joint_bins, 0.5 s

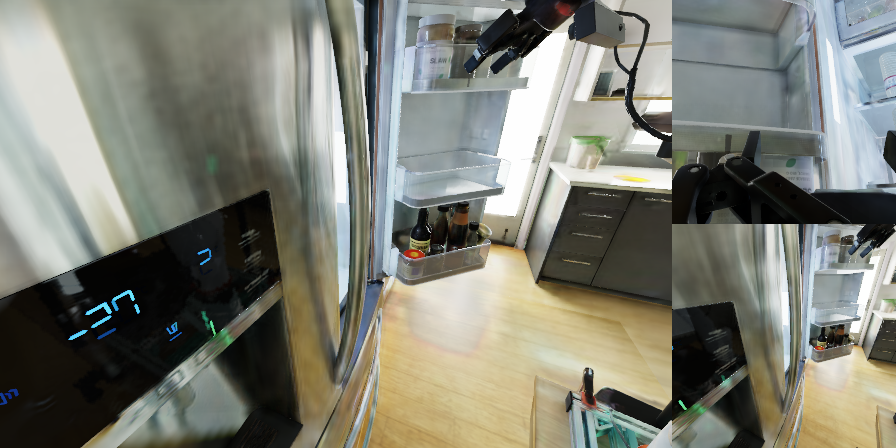R joints -32 -32 0 -101 10 117 -11, 435 -227 643, 71 -28 -65, 38 93 2, 88. Camera 322 455 607, 52 -74 -43, -82 -57 -3

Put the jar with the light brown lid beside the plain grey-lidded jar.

137 168 79 201 163 102 84 254
